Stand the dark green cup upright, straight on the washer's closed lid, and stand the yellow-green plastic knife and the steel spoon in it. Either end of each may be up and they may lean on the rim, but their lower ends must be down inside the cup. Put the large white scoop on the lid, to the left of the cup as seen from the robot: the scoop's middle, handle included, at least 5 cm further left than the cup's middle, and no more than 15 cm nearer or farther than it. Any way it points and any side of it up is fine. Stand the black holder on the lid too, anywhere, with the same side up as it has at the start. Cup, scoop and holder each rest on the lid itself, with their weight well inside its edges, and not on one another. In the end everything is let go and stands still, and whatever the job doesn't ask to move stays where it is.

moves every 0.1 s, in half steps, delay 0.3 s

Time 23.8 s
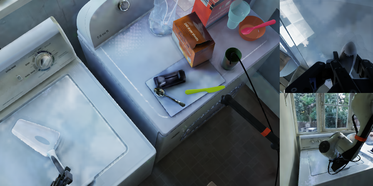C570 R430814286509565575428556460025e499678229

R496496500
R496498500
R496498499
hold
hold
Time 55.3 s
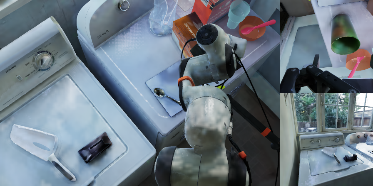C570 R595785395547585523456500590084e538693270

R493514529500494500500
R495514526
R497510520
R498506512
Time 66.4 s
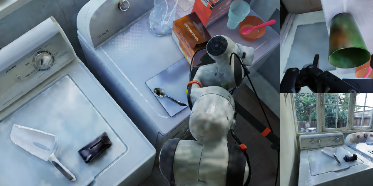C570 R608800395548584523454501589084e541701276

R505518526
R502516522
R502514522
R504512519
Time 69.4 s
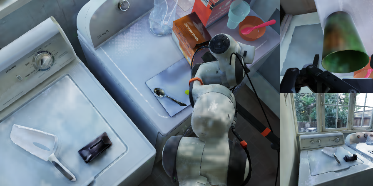C570 R609804398547585524454500589084e543705279

R501498503500500500460
R501498503500500500460
R501500503500500500460
R502500501500500500460
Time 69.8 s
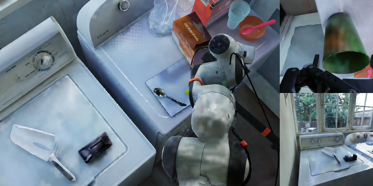C570 R609804398547585524454500589083e543705279

R502502501500500500460
R502502501500500500460
hold
hold
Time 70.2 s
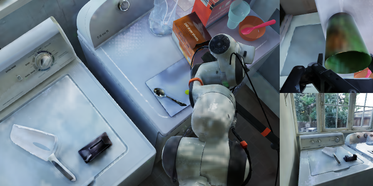C570 R609803398547585524454500589073e543704279

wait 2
R486484497
R471468493
R455452489
R445440481
R443434476
R444434472
R462452475
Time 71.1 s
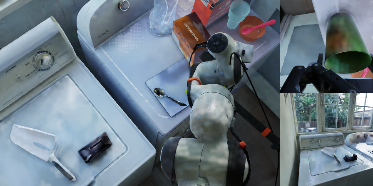C570 R605800399546585525453500588073e542703278

R481472478
R496488481
R505496487501504496490
R506498489501504496490
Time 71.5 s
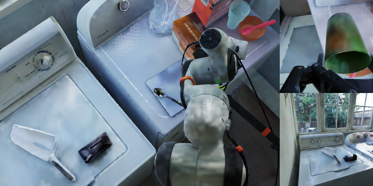C570 R597792397545586525452500588073e538697274

R504496495501504496490
R501494498
R498494499
R498494499
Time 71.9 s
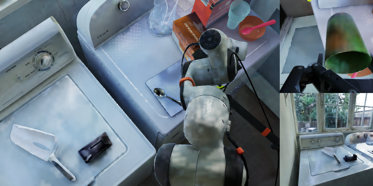C570 R597792395546586524453500588073e538696273

hold
hold
hold
hold
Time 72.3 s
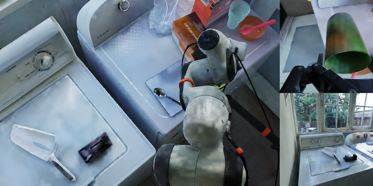C570 R597791395547585524454500589073e538695272

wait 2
R477494493500494500490
R454486485500488500490
R430478476500482500490
R415472470502478501490
R409470463501476503490
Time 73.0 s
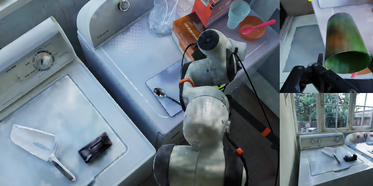C570 R596791395547585524453501588073e537694271

R409470459501474503490
R409474457501474503490
R409476457501474503490
R409478457501474503490
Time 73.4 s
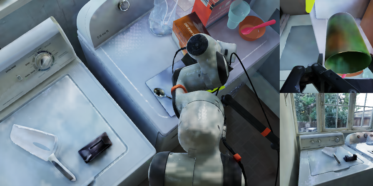C570 R584787392545585528445501583073e534689266

R410480460501474503490
R410482462501474503490
R412482462503474503490
R410484462503472503490
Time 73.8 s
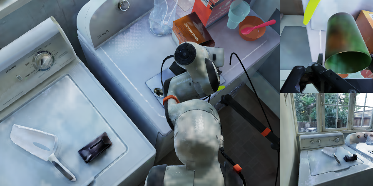C570 R571784386541585533435501576073e532682258

R409486463503472503490
R409488463501474503490
R406490465501474503490
R406492466501474503490
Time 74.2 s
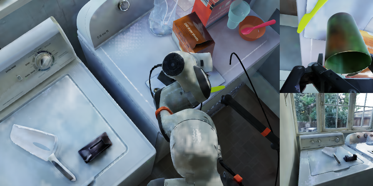C570 R557783381536585538426501568073e531677251

R406492466503474503490
R408492467503474503490
R408492467502476505490
R408492467502476505490
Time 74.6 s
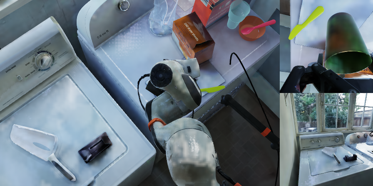C570 R543782376531586542419501558073e530674245

R407490469501476503490
R407490469501476503490
R409490470501476503490
R408490472503474503490
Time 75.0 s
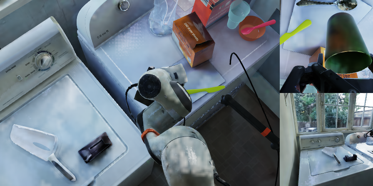C570 R529782371524586545412500548073e530672241

R410490472503474503490
R410492472504474501490
R410490472502474501490
R408490472502474501490
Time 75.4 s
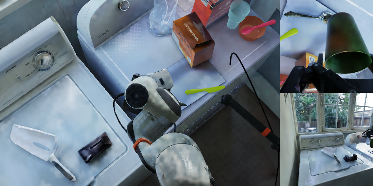C570 R515782365518586547407499538073e530671237

R407490473501474503490
R407490473501474503490
R409490474502472501490
R411490475502472501490
